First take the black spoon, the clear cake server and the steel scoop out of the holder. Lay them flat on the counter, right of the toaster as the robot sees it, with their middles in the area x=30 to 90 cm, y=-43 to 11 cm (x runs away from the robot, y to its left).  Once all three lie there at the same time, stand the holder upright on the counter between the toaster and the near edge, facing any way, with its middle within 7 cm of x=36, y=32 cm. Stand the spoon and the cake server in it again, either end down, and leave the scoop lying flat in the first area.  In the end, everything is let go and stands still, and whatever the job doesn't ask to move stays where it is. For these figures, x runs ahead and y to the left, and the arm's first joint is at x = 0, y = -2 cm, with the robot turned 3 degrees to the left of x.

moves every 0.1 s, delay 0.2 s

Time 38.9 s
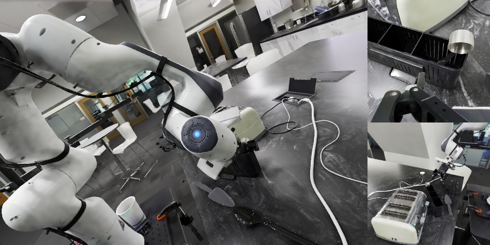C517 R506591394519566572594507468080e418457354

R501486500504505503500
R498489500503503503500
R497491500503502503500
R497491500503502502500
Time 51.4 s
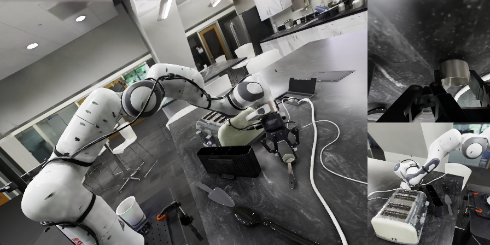C517 R542623395488581443597496475042e453511393

hold
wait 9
R499500501501501500539
R499498501501501500539
R499477504501500500539
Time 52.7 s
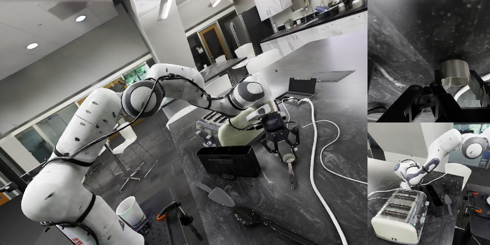C517 R542623395488581443597496475042e453511392

R500456507501500500531
R494436512503496500521
R484422515504492502511
R469426516507486504500
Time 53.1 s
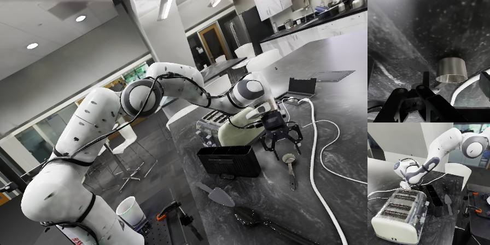C517 R543620396489582444597496475074e452508392

R458435516508482505500
R451451514509479505500
R449462511510478505500
R449470508510477505500
